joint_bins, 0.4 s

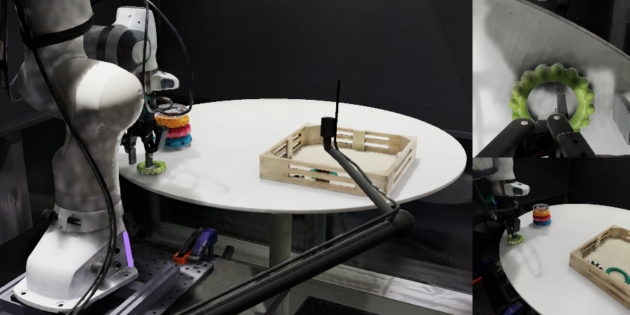R joints -13 -13 36 -165 17 152 7, 330 118 17, -1 1 -100, -1 100 1, 42. Camera -813 -697 503, 85 42 -32, 45 -89 0

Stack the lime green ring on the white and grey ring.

130 129 127 128 127 129 129 121
